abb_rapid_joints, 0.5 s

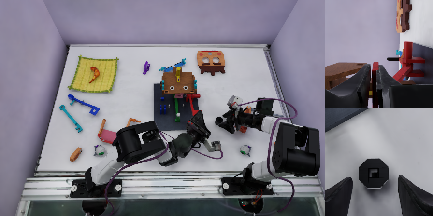R joints -13 84 30 -7 -58 -57, 282 -238 36, 43 77 -47, 87 -50 -1, 50. L joints -70 127 50 78 -29 90, 277 -127 103, 75 -66 0, -1 -2 -100, 9. Camera -164 54 954, 49 -2 -87, -2 -100 1
T_ROB_R: MoveAbsJ [-13.3,83.7,30.1,-7.2,-58.1,-56.8], vmax, fine, tool0;
T_ROB_R: g_MoveTo 49.8;
T_ROB_L: MoveAbsJ [-70.2,127.0,50.3,77.7,-28.6,89.7], vmax, fine, tool0;
T_ROB_L: g_MoveTo 9.5;

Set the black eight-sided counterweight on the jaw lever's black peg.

T_ROB_R: MoveAbsJ [-9.3,86.2,28.8,0.5,-54.1,-52.1], vmax, fine, tool0;
T_ROB_R: g_MoveTo 50.5;
T_ROB_L: g_MoveTo 9.0;
